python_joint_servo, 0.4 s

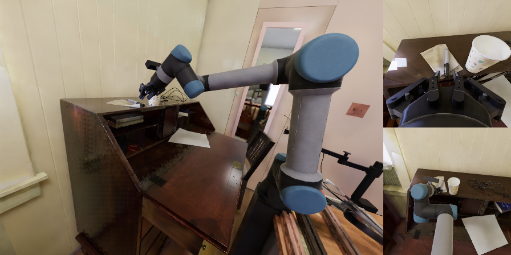R joints -174 -76 93 -152 -99 9, 706 174 312, 70 -9 -71, -12 -99 1, 38. Camera 193 678 422, 39 -86 -32, -87 -46 17
arm.servo_j([-3.029, -1.318, 1.627, -2.653, -1.735, 0.161])
arm.gripper.move(0.038)

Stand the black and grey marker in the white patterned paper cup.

arm.servo_j([-3.042, -1.245, 1.603, -2.704, -1.720, 0.145])
